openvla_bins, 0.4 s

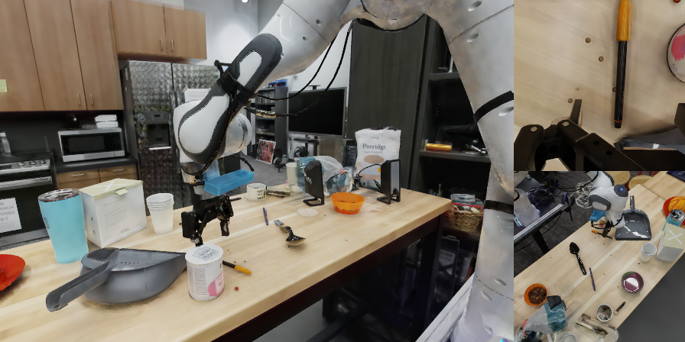R -106 181 660, 15 98 15, -55 21 -81, 88. Camera 385, -2 -97 -24

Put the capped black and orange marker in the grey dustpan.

128 129 128 128 127 128 244
